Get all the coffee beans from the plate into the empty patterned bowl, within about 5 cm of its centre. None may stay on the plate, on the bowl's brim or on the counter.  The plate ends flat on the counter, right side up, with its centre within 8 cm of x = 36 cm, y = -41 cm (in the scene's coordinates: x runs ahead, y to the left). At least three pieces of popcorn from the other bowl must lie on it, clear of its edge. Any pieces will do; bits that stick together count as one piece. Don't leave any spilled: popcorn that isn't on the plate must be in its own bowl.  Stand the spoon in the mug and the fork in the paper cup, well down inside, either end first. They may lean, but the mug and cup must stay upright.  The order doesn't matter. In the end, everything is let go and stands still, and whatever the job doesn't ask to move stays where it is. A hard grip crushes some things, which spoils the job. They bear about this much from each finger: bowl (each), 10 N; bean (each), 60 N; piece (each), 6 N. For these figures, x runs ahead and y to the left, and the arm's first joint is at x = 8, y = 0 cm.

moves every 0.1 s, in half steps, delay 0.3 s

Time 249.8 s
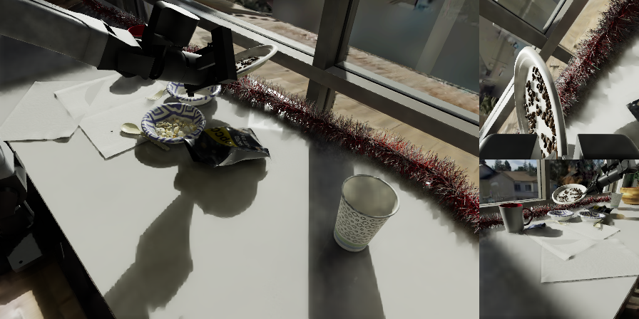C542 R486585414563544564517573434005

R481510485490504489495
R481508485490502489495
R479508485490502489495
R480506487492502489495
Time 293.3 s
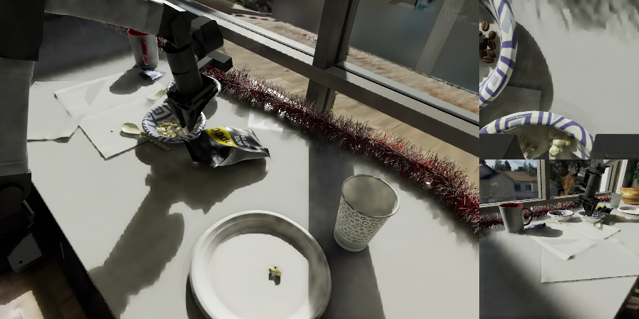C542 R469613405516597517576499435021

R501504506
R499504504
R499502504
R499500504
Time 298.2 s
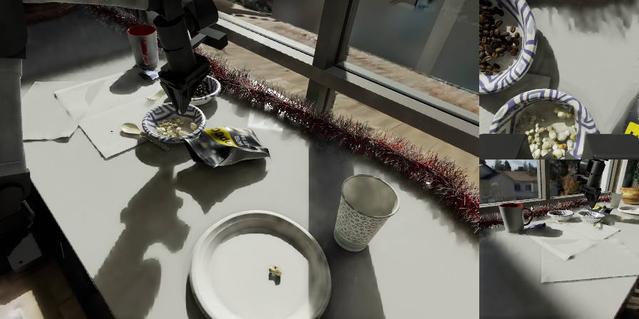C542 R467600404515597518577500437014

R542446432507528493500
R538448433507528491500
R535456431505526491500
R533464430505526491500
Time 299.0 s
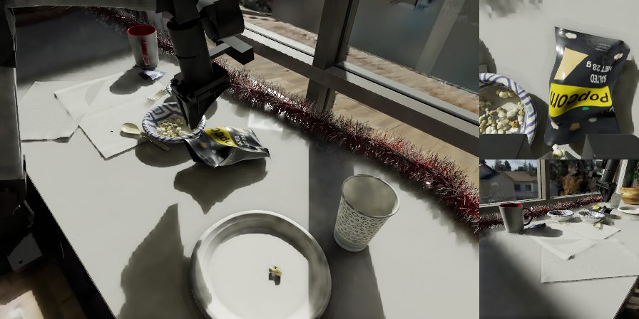C542 R477594379517598512556500417014

R533476430503522491500
R525478445503518493500
R526478449503516493500
R529482443501518494500
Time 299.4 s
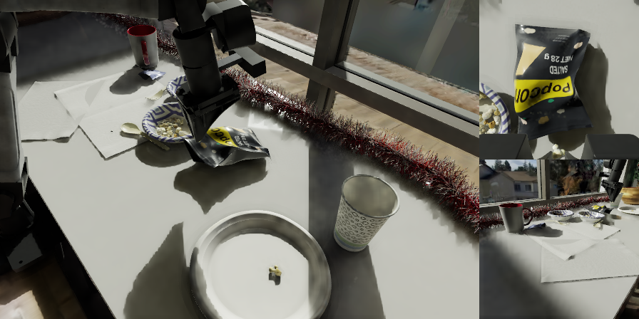C542 R480593370518598510548500412014

R535486429501522496500
R528492447502516498500
R528504447500516500500
R529514443500518502500
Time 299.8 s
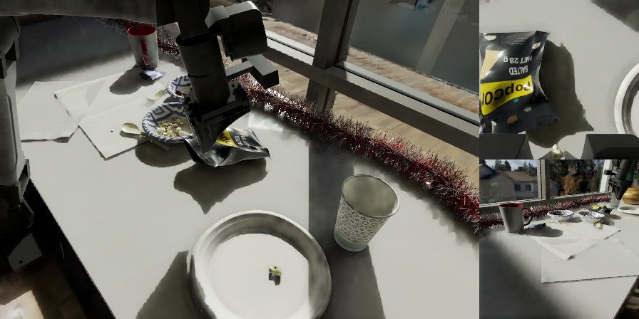C542 R486590358523597508535499406014

R533518432500522502500
R538522423500524502500
R538524425500524500500
R537528429500524500500
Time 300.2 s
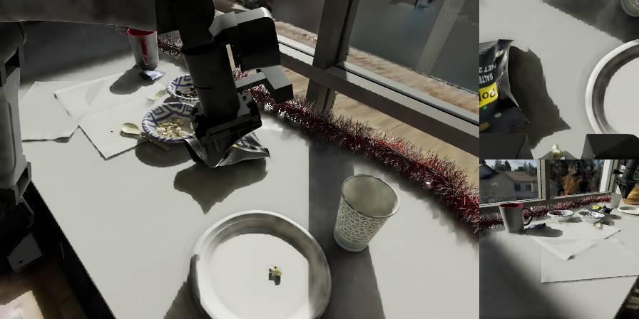C542 R489590349524597506526499404014

R539532429500524500500
R543534428502526498500
R541536428502526498500
R539538431502526500500
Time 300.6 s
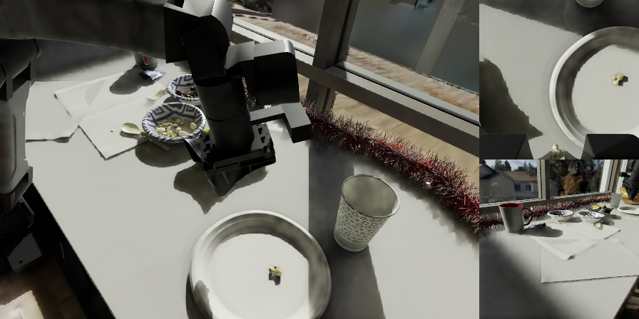C542 R494593336523597502513499401014

R539540431500526500500
R537540441500524498500
R532542450500520498500
R526540459500516500500
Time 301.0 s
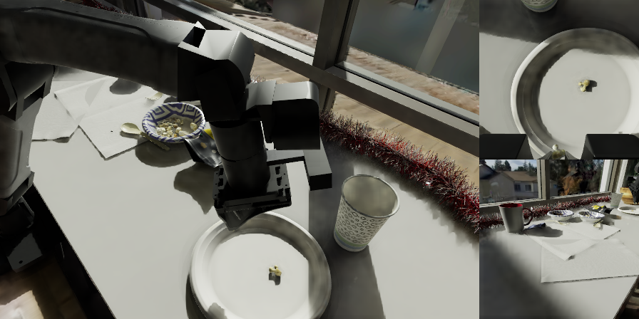C542 R500599322523597499499500400014

R523538466500512500500
R519534470500510498500
R518532477500508498500
R514528484
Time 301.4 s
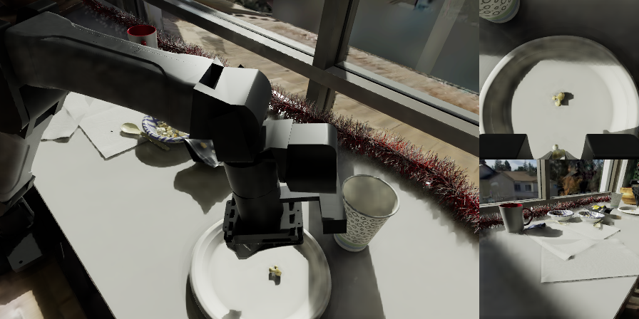C542 R503604315523597498492500400014

R509532490
R509534490
R505536491
R501538494
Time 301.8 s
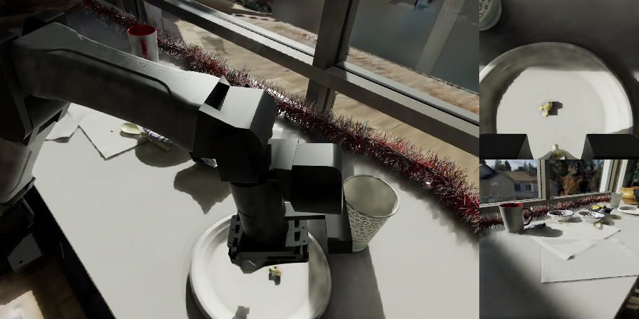C542 R505607312525597497489500401014

R497540496501502506500
R494538499501502508500
R492536499501502508500
R492534501501502508500
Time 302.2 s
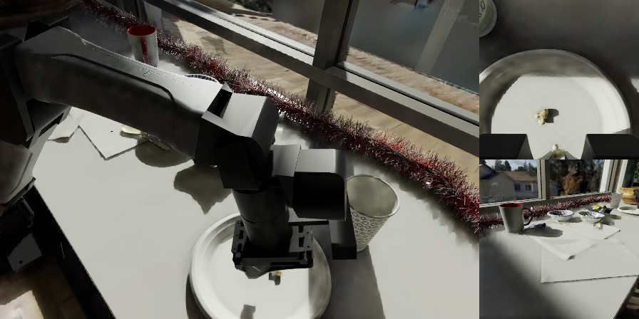C542 R507608311527596496488500401014

R490534502501502508500
R490534500501502508500
R490532500501502508500
R492526499501502506500
R496516499
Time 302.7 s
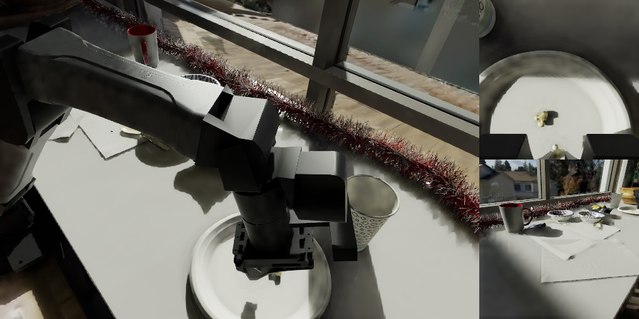C542 R507610311527596497488500401014

R498506498
hold
hold
hold
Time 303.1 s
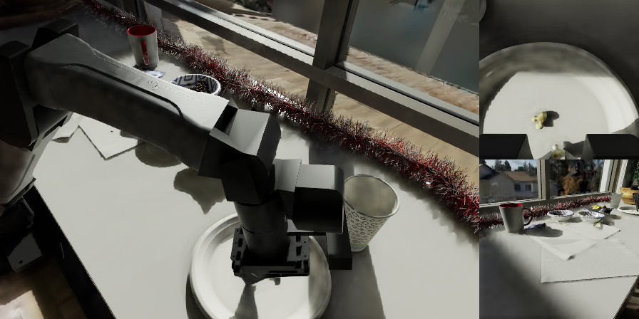C542 R506613311524597497488500401014

hold
hold
R500500500500500500516
R500500500500500500516
R500500500500500500508
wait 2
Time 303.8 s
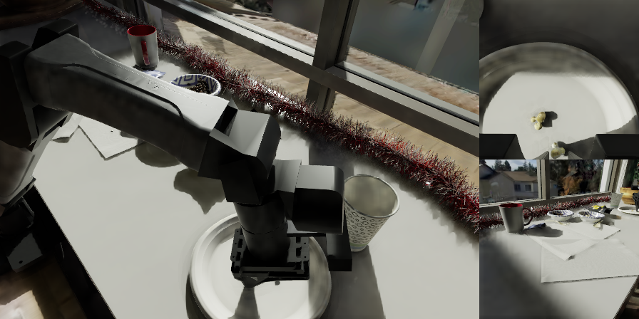C542 R506613311524597497488500401027

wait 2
R506486499500500498500
R512474498499500494500
R511444502499500492500
R509416507498500488500
R506400525498502486500
R497392545498504486500
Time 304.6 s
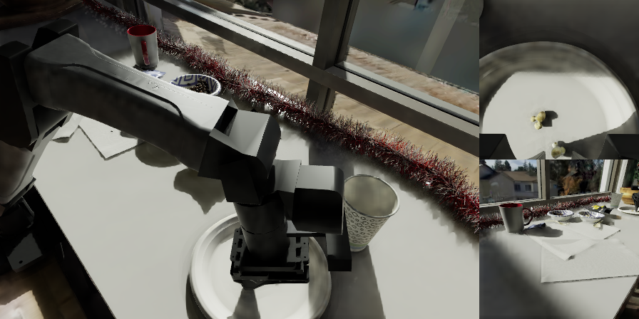C542 R505612311523597497488500401030

R486394563498508488500
R484392578495508485500
R482400578497508484500
R472412578498508488500
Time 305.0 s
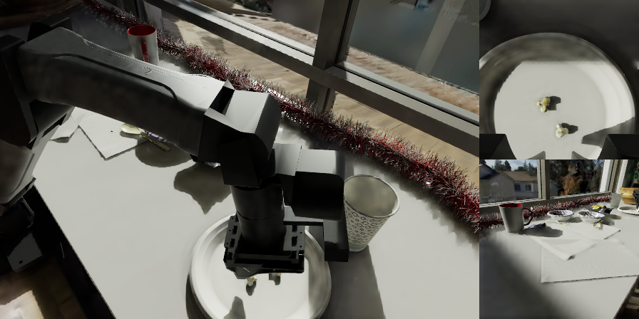C542 R502607314519598497485500401030

R464426577499510492500
R464434575499510494500
R462442579499510492510
R459446582501512492510
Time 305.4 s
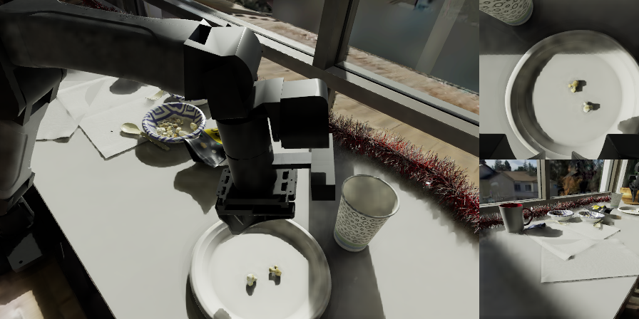C542 R499595327523597495482500402030

R458450578501512492505
R458458580501512492500
R454468580501512492500
R453474583501512492500
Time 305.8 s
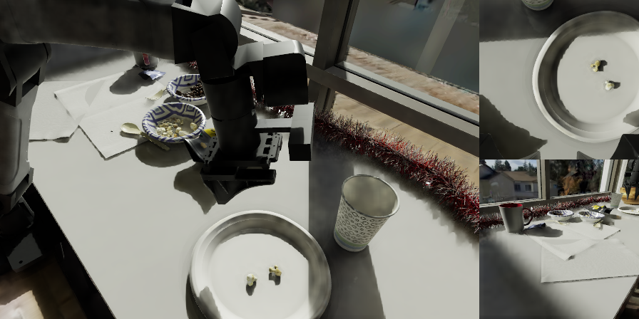C542 R494592338522597494479499402041

R457476582501512492500
R459474582500512490500
R459476582502514489500
R459476582502514489500
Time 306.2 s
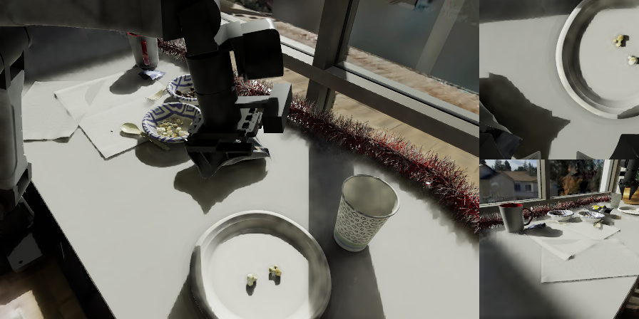C542 R487591350520598493475498403041

R459476582502514489500
R461476581502514489500
R459480582503514491500
R456482580503514491500
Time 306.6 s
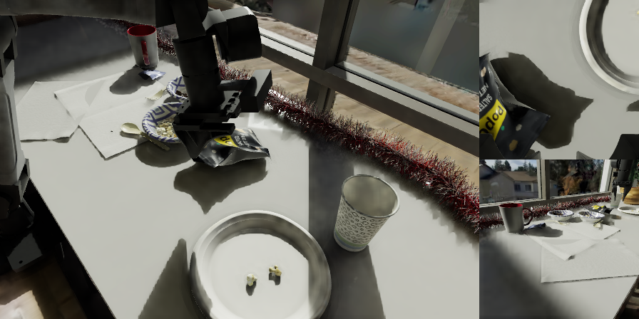C542 R481592364520598491471497404041

R452482579503514493500
R464478551503512493500
R468478552503512493500
R465480560503512493500
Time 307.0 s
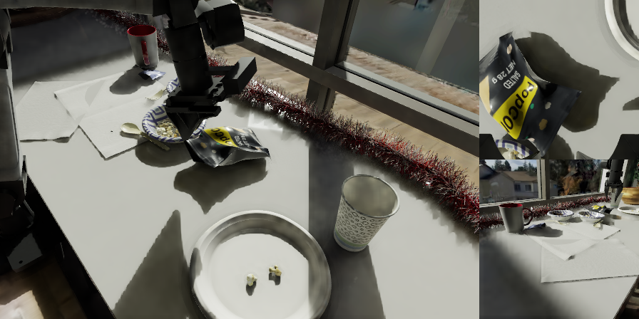C542 R475594377520597489467497406041

R461482573503512493500
R464492577503510493500
R472502565503510495500
R481508554501510496500
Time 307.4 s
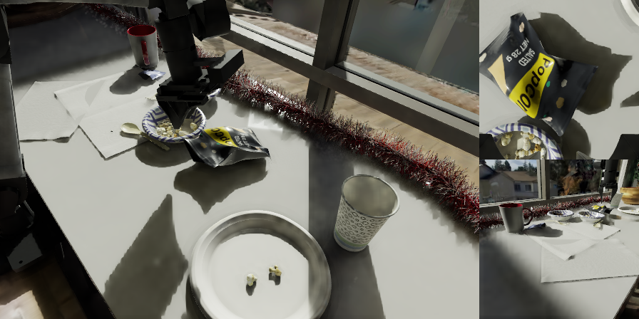C542 R469594387520597488462496407041

R486506541502508498500
R491508534503506495500
R497508529503504495500
R496510523
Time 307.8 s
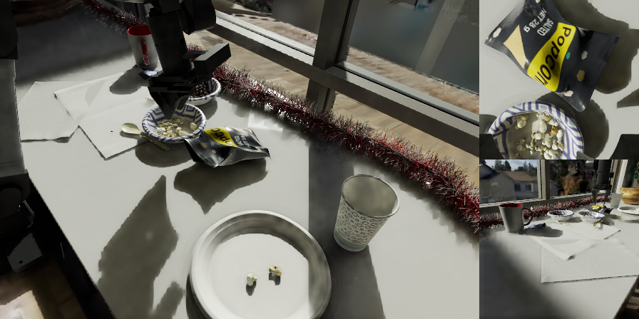C542 R464596396520597487459496409041

R491514518
R491516518
R492510513
R492510513
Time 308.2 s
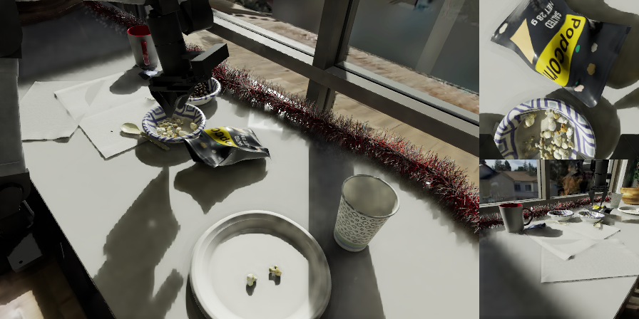C542 R464598400522597488457498410041

R494512513
R494512513
R491508510
R491502508
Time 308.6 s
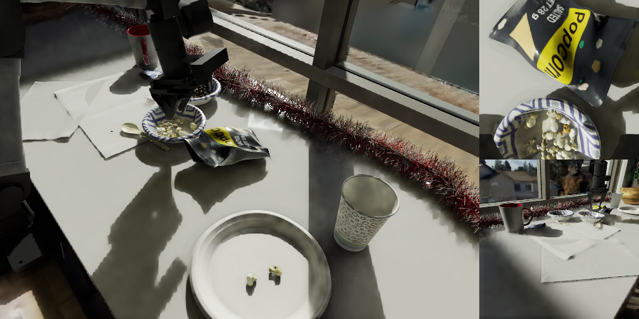C542 R464600401522597487456498410041

R493498507
R493498509
R493498509
R495498507
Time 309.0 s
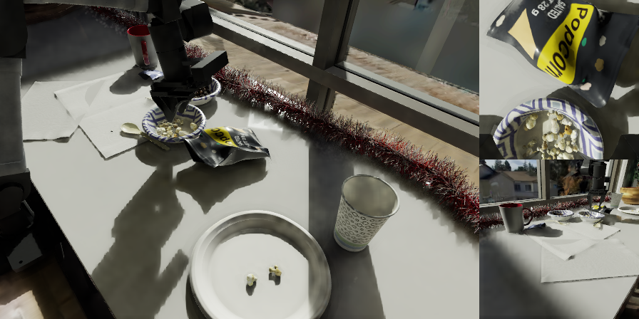C542 R464602401522597487456498410041

R499498504
R500498500
hold
R502504500500500500476
R506512499500500500476
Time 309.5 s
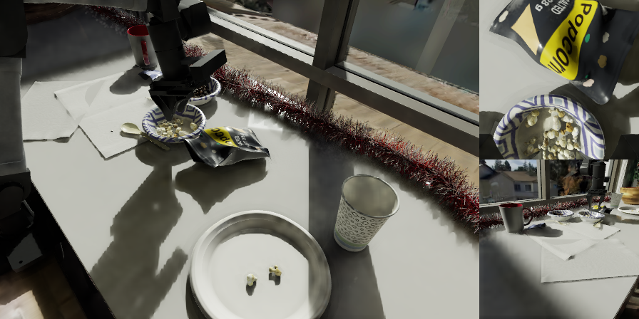C542 R463602402522597487457498410041

R510530498500500500490
R511540494498500502509
R507540491
R504536489
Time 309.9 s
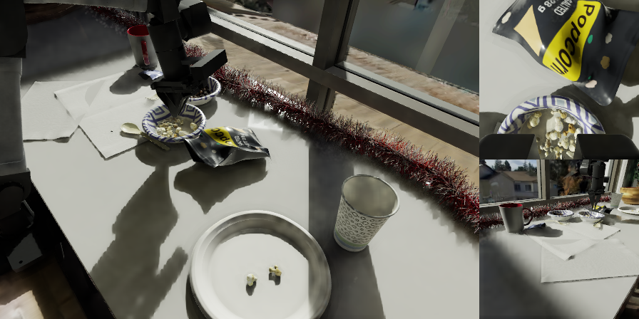C542 R464602403523597489457499410013

R506528489
R506526489
R506520489
R504518489
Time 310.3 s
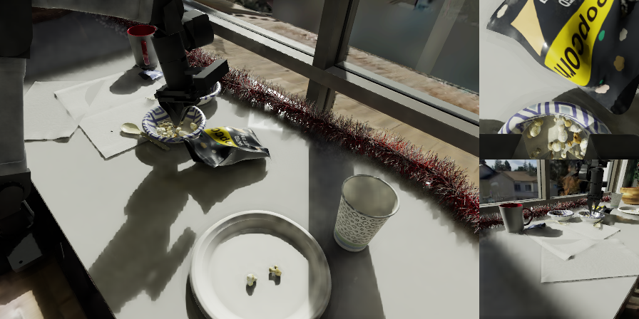C542 R465608404523597488457499410017

R504518489
R504522487
R502518488
R502516488
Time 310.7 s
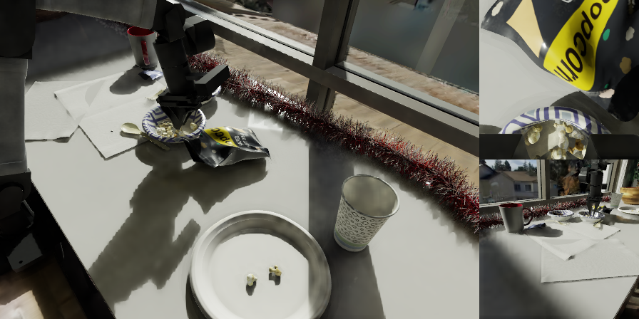C542 R465611403523597488457499410017

R504514489
R504512489
R502510489
R502510489
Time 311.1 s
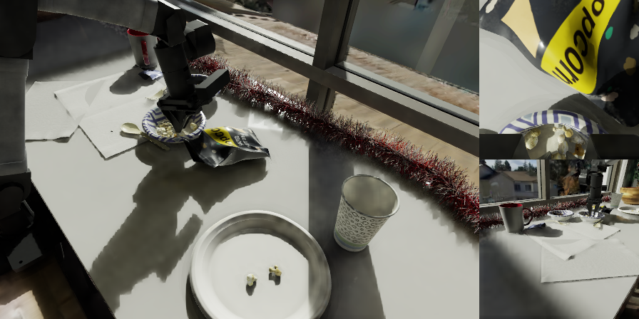C542 R465613403523597488457499410017

R502508489
R502508489
R502508489
R501508492
R499504496
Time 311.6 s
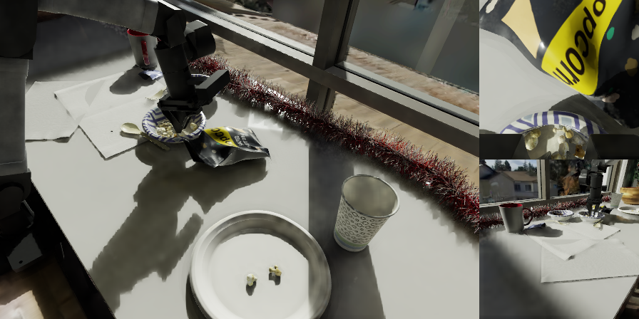C542 R466613403523597488457499410017

hold
hold
hold
hold
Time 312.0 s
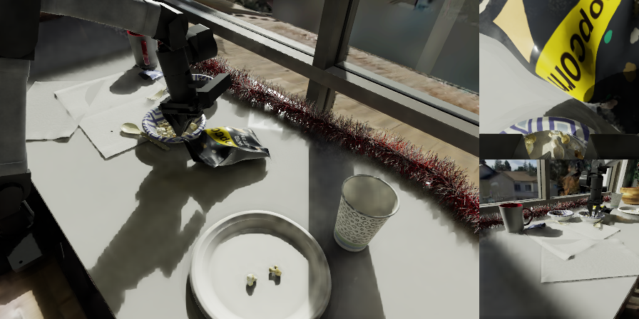C542 R466614402522597487457498410017

hold
R500498502502500500495
R500498502502500500495
R500498502502500500495
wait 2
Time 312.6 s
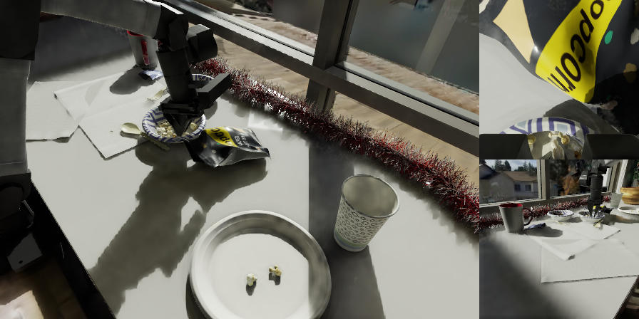C542 R466614402522597487457498410012

hold
R505478507503500495500
R512460512507500493500
R508442513509500492500
R504426513509500492500
R499416516507500491500
R493410519507500491500
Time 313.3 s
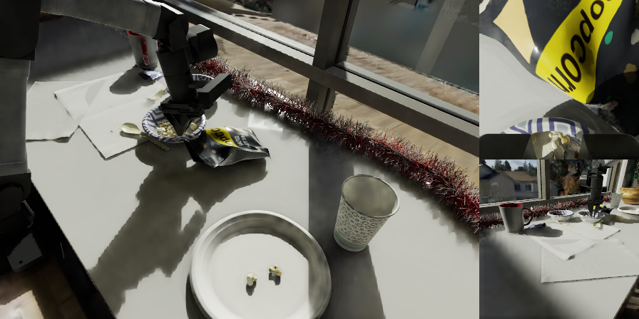C542 R466614402521597487457497410010

R493424519507500491500
R493438519507502491500
R497452517507502491500
R503458516507502491500
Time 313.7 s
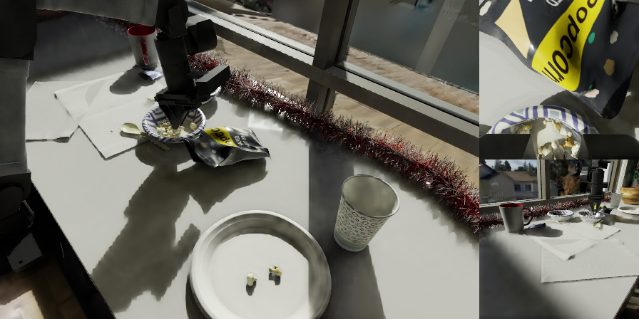C542 R464608401518597485458494409010

R507460517507502491500
R507460517509502490500
R507464517509502490500
R505466515507502491500
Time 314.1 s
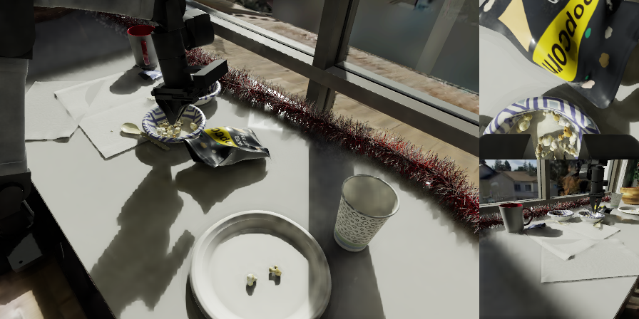C542 R462605401518597484458493409010

R504468513507502491500
R504474510505502493500
R504484501
R502496498
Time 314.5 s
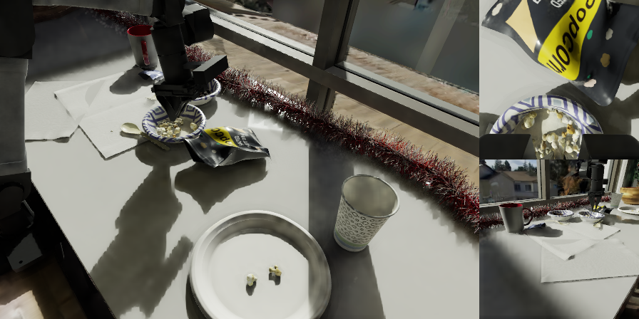C542 R463603403520597487458496409010

hold
R499502496
R499502496
R501502496
